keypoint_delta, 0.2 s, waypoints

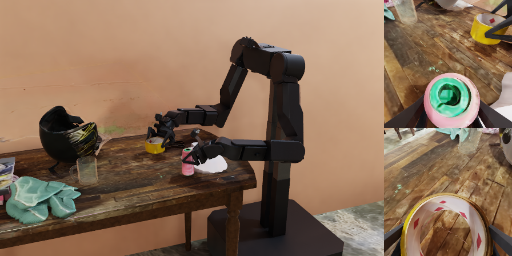R -172 713 1747, -49 52 -70, -82 -1 57, 90. L -22 711 1572, -83 47 30, 33 -3 94, 48. Camera 794, 0 34 94, 100 0 0

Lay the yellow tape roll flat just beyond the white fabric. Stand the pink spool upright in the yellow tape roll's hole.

R499501501469498522534499476 L507462483482497457510493538
